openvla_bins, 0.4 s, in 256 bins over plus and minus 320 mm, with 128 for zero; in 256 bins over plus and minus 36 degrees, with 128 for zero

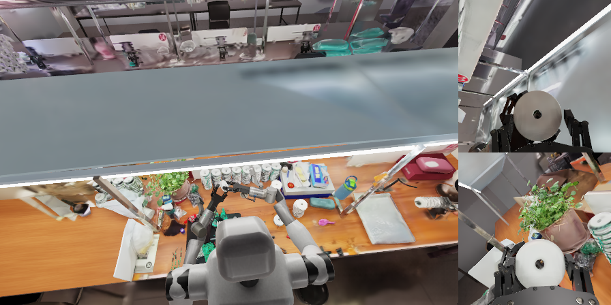R -17 188 1101, -97 -19 17, 21 -23 95, 66. L -40 207 1103, 48 -84 27, -59 -53 -61, 71. Camera 1267, -3 -63 -77

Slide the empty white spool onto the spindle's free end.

127 130 128 128 128 128 192 129 127 129 128 127 128 190
